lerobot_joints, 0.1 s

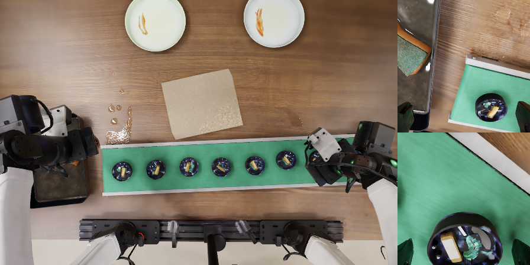R joints -19 87 47 -51 0 -56, 216 -322 44, -2 0 -100, 61 -79 -1, 83. L joints 18 91 72 -73 -1 1, 255 333 138, -1 0 -100, 31 -95 0, 82. Camera 288 32 749, 1 0 -100, 0 -100 0
{"right_j1.pos": -18.8, "right_j2.pos": 86.6, "right_j3.pos": 47.1, "right_j4.pos": -51.3, "right_j5.pos": 0.0, "right_j6.pos": -56.4, "right_grip.pos": 88, "left_j1.pos": 17.9, "left_j2.pos": 90.7, "left_j3.pos": 72.4, "left_j4.pos": -72.9, "left_j5.pos": -0.6, "left_j6.pos": 0.6, "left_grip.pos": 87}

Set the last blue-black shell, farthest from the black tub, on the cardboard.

{"right_j1.pos": -20.7, "right_j2.pos": 82.8, "right_j3.pos": 54.3, "right_j4.pos": -59.2, "right_j5.pos": 0.1, "right_j6.pos": -57.4, "right_grip.pos": 88, "left_j1.pos": 17.9, "left_j2.pos": 90.7, "left_j3.pos": 72.4, "left_j4.pos": -72.9, "left_j5.pos": -0.6, "left_j6.pos": 0.6, "left_grip.pos": 88}
